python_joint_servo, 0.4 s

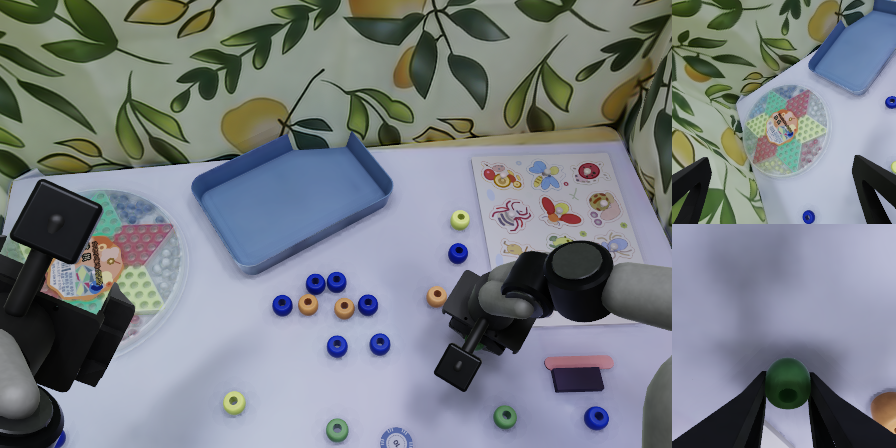R joints -37 67 -70 -121 -43 2 -62, 317 -181 18, 1 0 -100, 65 76 1, 26. L joints -145 106 -126 -141 74 44 9, 282 239 368, 80 -2 -59, -34 -83 -43, 89. Camera 12 48 827, 53 -7 -85, -13 -99 0
right.servo_j([-0.654, 1.177, -1.224, -2.109, -0.749, 0.029, -1.075])
right.gripper.move(0.026)
left.servo_j([-2.534, 1.842, -2.198, -2.461, 1.288, 0.776, 0.159])
left.gripper.move(0.089)

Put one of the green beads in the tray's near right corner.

right.servo_j([-0.733, 1.231, -1.213, -2.206, -0.663, 0.058, -1.130])
right.gripper.move(0.000)
